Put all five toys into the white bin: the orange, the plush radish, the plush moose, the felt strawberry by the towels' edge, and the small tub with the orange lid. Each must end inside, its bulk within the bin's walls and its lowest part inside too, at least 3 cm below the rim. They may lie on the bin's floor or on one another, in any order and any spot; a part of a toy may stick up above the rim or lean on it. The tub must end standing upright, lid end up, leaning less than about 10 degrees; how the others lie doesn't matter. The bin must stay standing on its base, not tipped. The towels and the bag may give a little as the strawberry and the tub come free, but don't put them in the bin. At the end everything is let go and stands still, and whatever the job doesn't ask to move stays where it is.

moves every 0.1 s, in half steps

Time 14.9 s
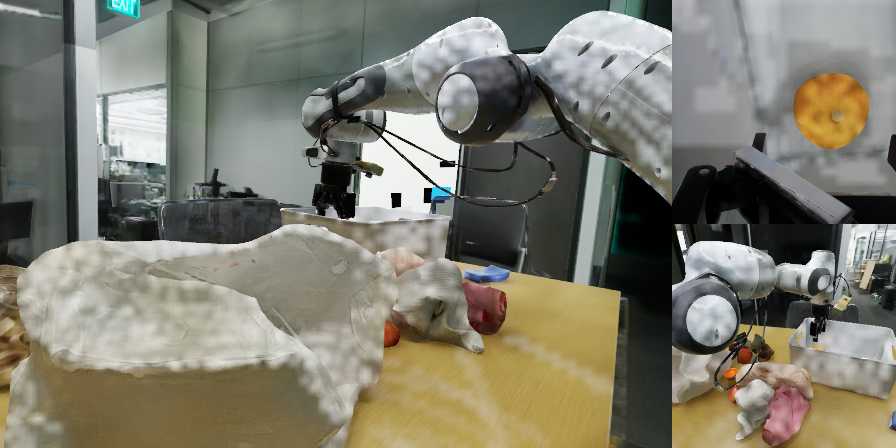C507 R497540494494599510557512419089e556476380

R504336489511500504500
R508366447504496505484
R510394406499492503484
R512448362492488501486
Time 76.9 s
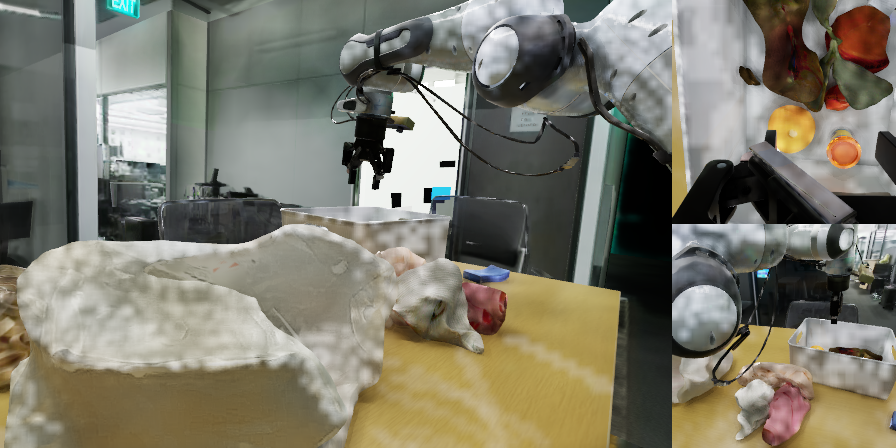C507 R516514496495599511572511431075e567467381

hold
hold
R497502503
R498502505
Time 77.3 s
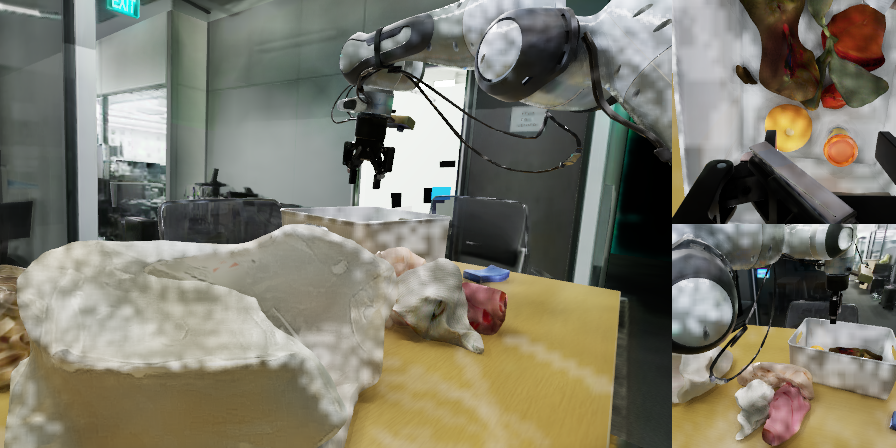C507 R517514495495599511572511431075e567466380

R498502505
R497500503
hold
hold
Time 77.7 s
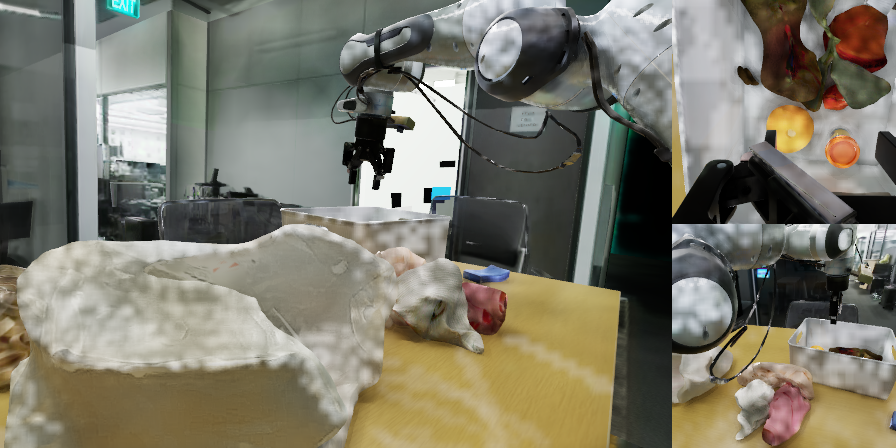C507 R517514496495599511572511431075e567466380

hold
hold
hold
hold
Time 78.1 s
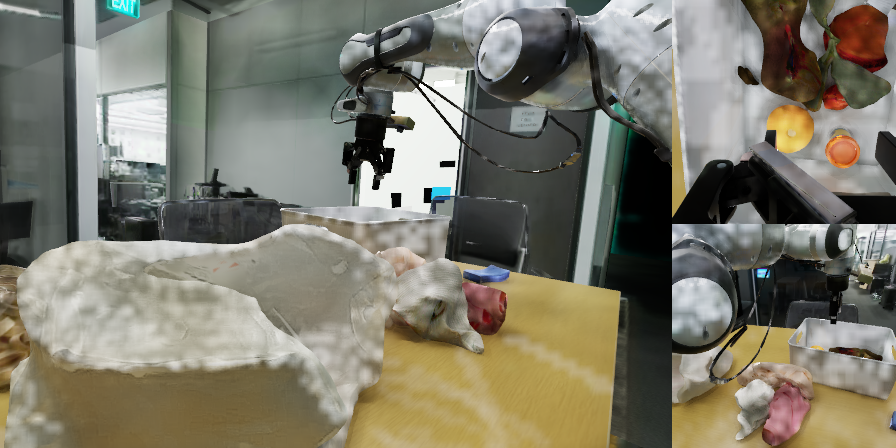C507 R516514496495599511572511431075e567466380

hold
hold
hold
hold
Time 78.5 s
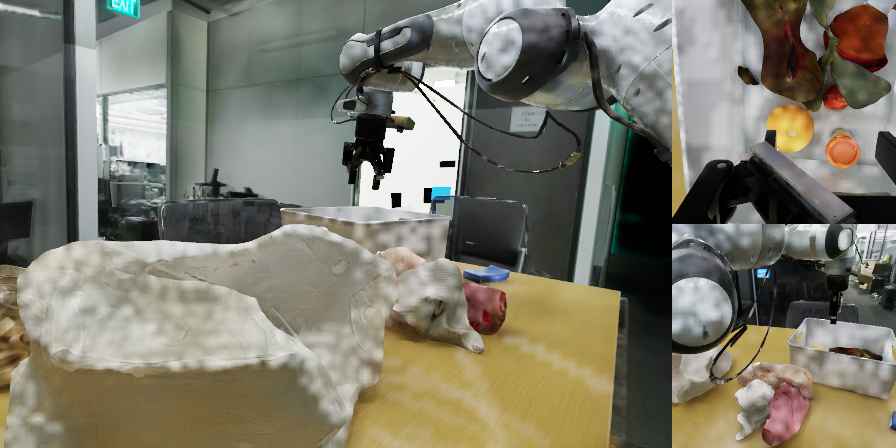C507 R516514496495599511572511431075e567466380

hold
hold
hold
hold
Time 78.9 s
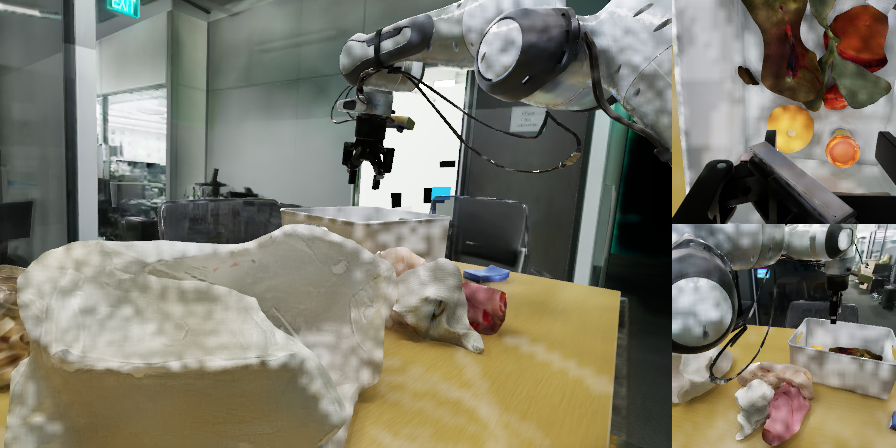C507 R516514496495599511572511431075e567466380

done
